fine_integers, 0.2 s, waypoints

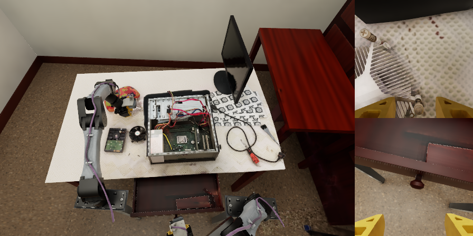R -94 -16 42, 59 21 -78, 35 -94 1, 49. L 504 301 42, 0 -52 -85, -100 -2 1, 30. Camera -110 -12 1003, 52 3 -85, 5 -100 0
-9359,-1609,4209,-28195,-5088,-10013,4891,50415,30122,4161,19283,-18872,5302,3003

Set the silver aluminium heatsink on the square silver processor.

-9138,-1839,4191,-28164,-4864,-10173,4962,50415,30122,4161,19283,-18872,5302,0
